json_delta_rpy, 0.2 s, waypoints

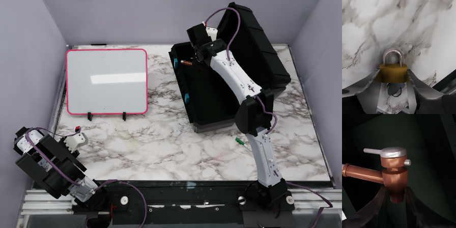R 527 -83 150, 65 -9 -76, -17 -98 -3, 25. L 148 448 19, 23 -29 -93, -77 -64 1, 35. Camera -157 43 956, 48 0 -88, 0 -100 0

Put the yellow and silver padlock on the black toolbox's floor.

{"right": {"position": {"x": 28.9, "y": -12.1, "z": -18.5}, "rotation": {"roll": 0.0, "pitch": -3.2, "yaw": -4.7}, "grip": 0.00}, "left": {"position": {"x": 0.1, "y": 0.1, "z": 0.0}, "rotation": {"roll": 0.0, "pitch": -0.1, "yaw": -0.1}, "grip": 0.00}}
